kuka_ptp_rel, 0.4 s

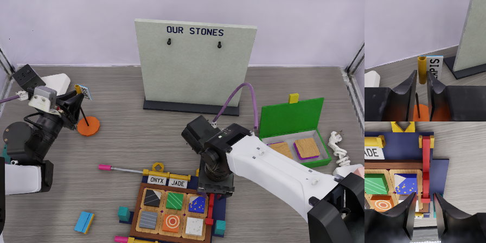R joints 37 111 84 -56 8 45, 286 -79 72, 17 -2 -98, -14 -99 0, 26. L joints 5 115 47 77 27 -3, 512 269 174, 91 -38 16, -38 -92 -2, 12. Camera -11 2 861, 54 -1 -84, -1 -100 1

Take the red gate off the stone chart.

R: PTP_REL {A1 0.02, A2 0.08, A3 -0.06, A4 0.10, A5 -0.02, A6 0.01}
R: GRIP(27.2)
L: PTP_REL {A1 -0.07, A2 0.47, A3 -0.15, A4 0.94, A5 -0.46, A6 -0.07}
L: GRIP(0.0)
